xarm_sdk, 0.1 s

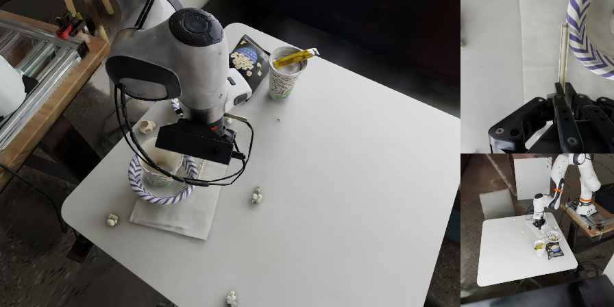R 542 78 45, -3 1 -100, -99 -14 2, 9. Camera 712 -207 653, -17 42 -89, 92 38 1
arm.set_servo_cartesian([541.5, 77.6, 44.7, 178.6, 0.7, -82.1])
arm.set_gripper_position(87)

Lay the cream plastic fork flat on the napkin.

arm.set_servo_cartesian([550.7, 80.3, 31.5, 179.9, -0.1, -80.7])
arm.set_gripper_position(0)
